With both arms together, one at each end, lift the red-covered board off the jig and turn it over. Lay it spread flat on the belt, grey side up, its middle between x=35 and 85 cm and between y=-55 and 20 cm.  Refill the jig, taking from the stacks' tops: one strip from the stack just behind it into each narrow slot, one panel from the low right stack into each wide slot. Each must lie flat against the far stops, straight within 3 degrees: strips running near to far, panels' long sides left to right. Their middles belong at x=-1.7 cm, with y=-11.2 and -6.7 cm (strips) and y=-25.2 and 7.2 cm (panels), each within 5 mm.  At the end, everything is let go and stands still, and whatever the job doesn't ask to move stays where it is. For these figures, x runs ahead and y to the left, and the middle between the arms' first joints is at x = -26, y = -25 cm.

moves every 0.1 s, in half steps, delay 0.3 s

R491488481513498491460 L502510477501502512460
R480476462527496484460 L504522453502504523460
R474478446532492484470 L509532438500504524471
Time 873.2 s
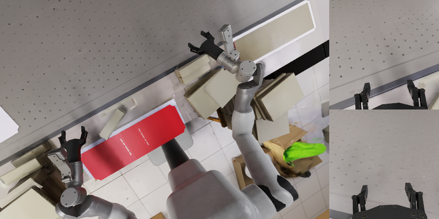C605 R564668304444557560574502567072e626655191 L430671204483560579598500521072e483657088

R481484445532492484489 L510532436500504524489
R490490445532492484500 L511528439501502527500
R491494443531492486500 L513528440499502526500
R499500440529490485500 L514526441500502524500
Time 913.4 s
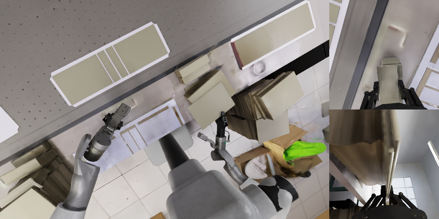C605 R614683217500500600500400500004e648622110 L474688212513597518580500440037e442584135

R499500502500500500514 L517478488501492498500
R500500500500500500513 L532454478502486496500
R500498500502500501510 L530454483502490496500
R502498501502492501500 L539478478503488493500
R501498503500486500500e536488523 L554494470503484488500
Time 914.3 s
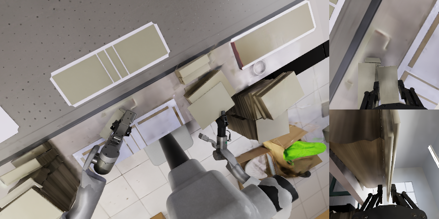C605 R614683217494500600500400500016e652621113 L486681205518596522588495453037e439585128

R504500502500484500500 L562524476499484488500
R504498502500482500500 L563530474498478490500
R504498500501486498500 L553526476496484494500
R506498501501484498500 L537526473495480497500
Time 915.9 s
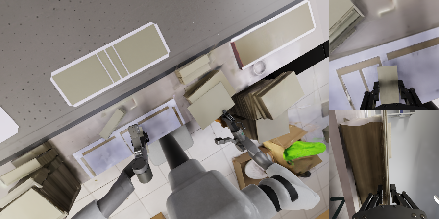C605 R614684218440500580500400500016e672611133 L502695185499597525596494528037e440601130

R503498499502492501500e495506491 L491502491498490504500
R505498503502494501500 L490504489497488503500
R503498503502494501500 L491504491497488503500
R501498503503492499500 L491504491498490504500
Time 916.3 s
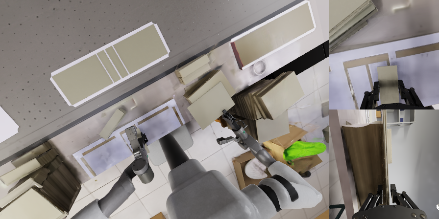C605 R614683218435500576500400500016e673611136 L499696183494597523593497537037e440602129

R502498501501492498500 L492504494498490504500
Re496502494 L496502494
Re494504489
R504498502
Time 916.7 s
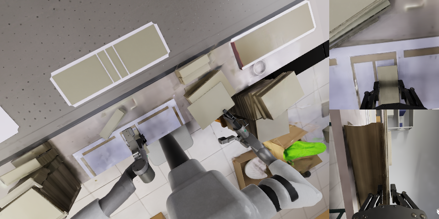C605 R615684218431500572500400500016e673612136 L497696181490597521589500545037e440603129

hold
hold
hold
R502498501502500501484 L497506505
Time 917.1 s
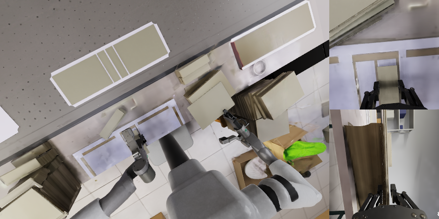C605 R615683218430500571499400500016e673612136 L497697181489597520589500546037e440603130

R500500500500500500484 L498508510
R498500499500500500493 L499510513
L499508511
Re490508484 L498508508
Re489510482 L497510505
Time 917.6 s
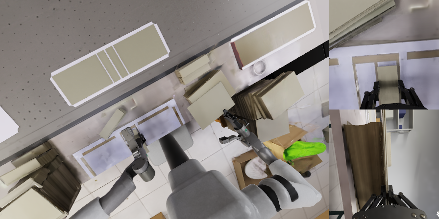C605 R615683218430500571500400499004e673612136 L496698182489597520588500547037e440604130

L499510502
L500508500
L502504501
hold
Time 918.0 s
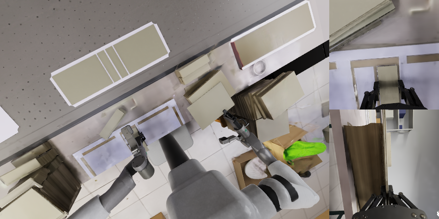C605 R615683218430500572500400500004e672613134 L496699183489597520588500547037e441604131

hold
hold
hold
hold
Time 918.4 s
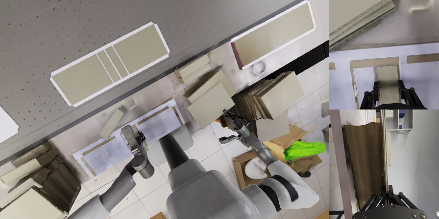C605 R615683218430500572500400499004e672613134 L496700183489597520589500546037e441605131

hold
R496498494500512500496 L500502500500500500514
R491494487500524500496 L500502500500500500508
R488494479499528502496 L496502498
R488494479499528502496 L495504497
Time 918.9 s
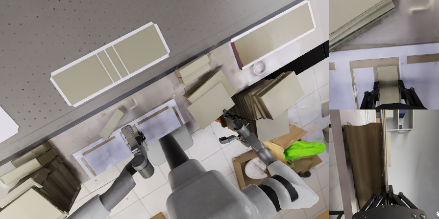C605 R615683218431500573499400499004e671613132 L496700183489597520589500546039e441605131

R487496481499528502496 L489504495
R486496483499528502496 L485504493
R484498482499528502496 L482504492
R484498482499528502496e445508448 L483502490
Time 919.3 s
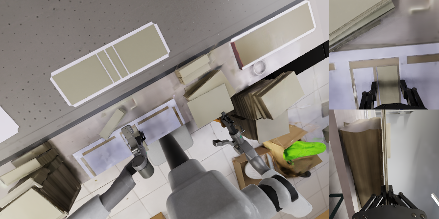C605 R613682215447500585499400499004e664613122 L496700184490597520589500546045e441604131

R483498483499526502496e445510452 L485474495501506498500
R484496486501526503496 L488442503502514496500
R488496492501516503496 L491450509503508497500
R485498493501518503496 L492464518507516494500
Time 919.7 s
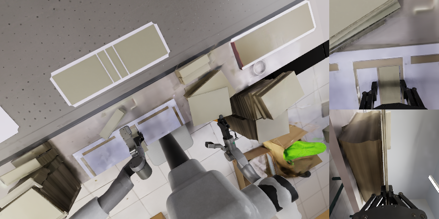C605 R610683211465500593499400500004e655614112 L494699182491597520589499545045e440603128

R485500491500524500496e476514489 L491468520505530489500
R479504488499528502496e477520494 L480462528507534490500
R476504489502526501496 L475462530509534491500e495492449
R484502492501516503496 L475466530510532493500e498498457
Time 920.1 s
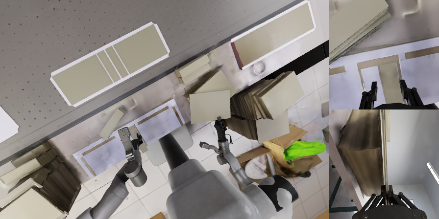C605 R608683209480500598499400500004e647616106 L493691184498597523594494533045e438598121

R493502497e516510514 L477472531508532493500
Re534506522 L475476535507534494500
R496500500 L466476539509532500500
L466488544509532504500
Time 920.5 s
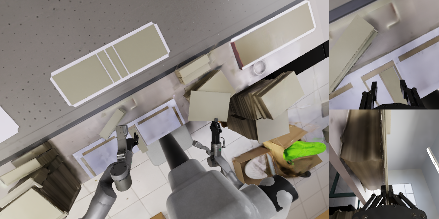C605 R605683208494500600500400500004e642620105 L490685189512596527599486506045e437596113

L465496552508534506500
Re517502515 L472500551505534509500
Re521504516 L477502544503530508500
L488500530502520505500
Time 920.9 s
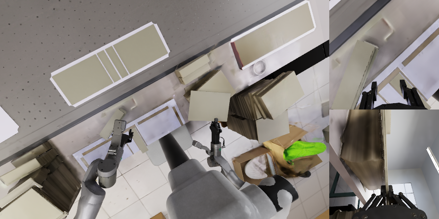C605 R605683208494500600500400500004e645620107 L484681198519594529597487479045e437595113

L485500522499518506500
L484500521498522508500
L483498523498518508500
L490498513500510504500e504470524
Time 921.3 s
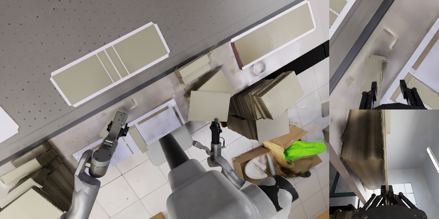C605 R605683207494500600500400500004e647620108 L480682206519594527591493460045e437594120

L490500508497508505500e507468523
Re511502510 L485500508496510509500
Re511502510 L486500511497510507500
L487502509497510507500
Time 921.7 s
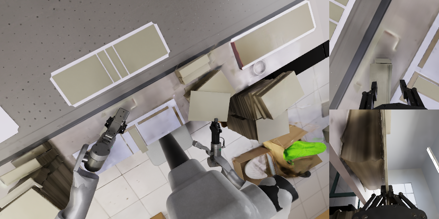C605 R605683207494500600500400500004e648621109 L478682209519595524586496449045e438591125

L488502512497510507500
L490502511497510505500
L493500506e507478514
L497498503e504482506
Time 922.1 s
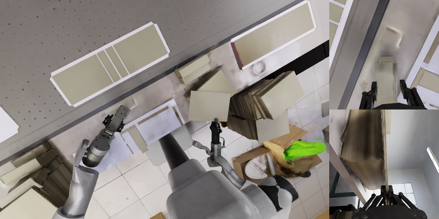C605 R605683207494500600500400500004e649621110 L475683210515597519582499443045e440588130

L495496502
hold
hold
hold
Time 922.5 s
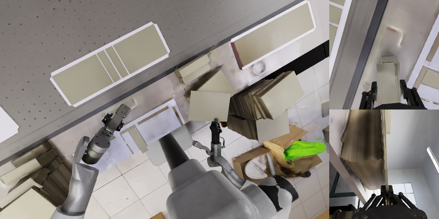C605 R605683207494500600500400500004e649621110 L474683211514597518580499440045e441585133

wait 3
R500500500500500500514 L499508502500498500507
R500500500500500500513 L497518503499498502507
R509500500501482498510 L499522502500500500505
R517500501501466498500 L502518501
R525502498499460497500 L501514498
R523500498499460497500 L500512500e504494511
